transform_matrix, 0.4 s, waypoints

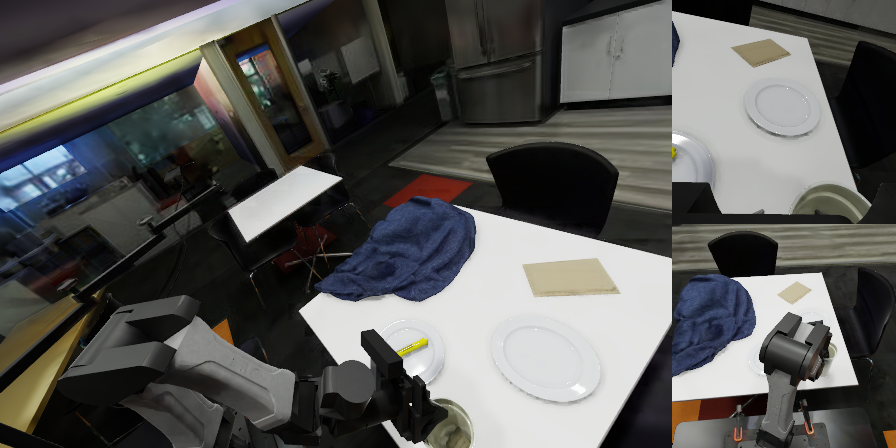R 345 -186 137, 85 -19 -49, -8 -97 24, 43. Camera 260 -397 692, 29 81 -50, 76 -52 -39
matrix: 0.521 -0.083 0.849 0.345 0.160 -0.968 -0.193 -0.186 0.838 0.236 -0.491 0.137; gripper: 0.043

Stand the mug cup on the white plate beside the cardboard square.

matrix: 0.528 -0.075 0.846 0.345 0.162 -0.969 -0.187 -0.185 0.834 0.236 -0.499 0.132; gripper: 0.044
